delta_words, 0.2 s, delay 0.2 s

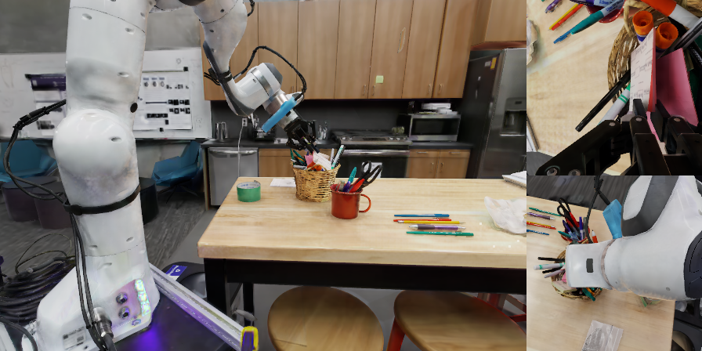R 172 162 892, 60 75 -27, -67 66 34, 14. Camera 323, 0 26 96, 100 1 0

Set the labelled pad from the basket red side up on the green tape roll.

R up 6 near 3 tipleft 1 close 14
